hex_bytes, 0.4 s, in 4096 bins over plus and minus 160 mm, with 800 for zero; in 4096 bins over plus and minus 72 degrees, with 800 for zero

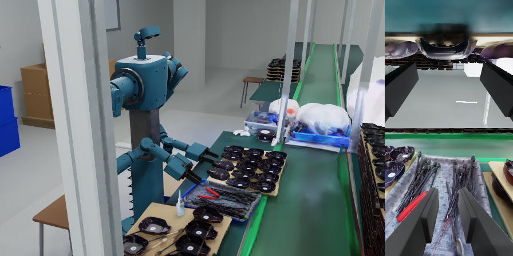R 25 797 1473, 81 51 -29, -33 0 -94, 22. L 125 868 1862, 90 21 -38, 39 0 92, 72. Camera 913, 0 34 94, 100 0 0

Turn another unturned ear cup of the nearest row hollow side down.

800800800800800800B247DD8207E67F8806792000
